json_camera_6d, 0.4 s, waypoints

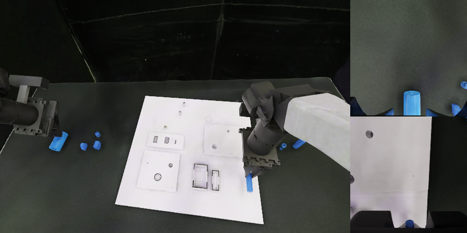R 197 154 478, 4 57 82, 99 11 -12, 12. L -385 54 558, 8 15 99, 99 9 -9, 53. Camera 533, -4 -56 -82
{"right": {"position": [0.197, 0.154, 0.478], "rotation": [0.160, -0.812, 0.562, 0.986, 0.109, -0.124], "gripper": 0.012}, "left": {"position": [-0.385, 0.054, 0.558], "rotation": [0.103, -0.985, 0.141, 0.992, 0.091, -0.092], "gripper": 0.053}}

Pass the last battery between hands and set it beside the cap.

{"right": {"position": [0.153, 0.147, 0.454], "rotation": [0.290, -0.794, 0.535, 0.956, 0.221, -0.191], "gripper": 0.000}, "left": {"position": [-0.333, 0.061, 0.504], "rotation": [0.143, -0.987, 0.070, 0.978, 0.130, -0.161], "gripper": 0.053}}
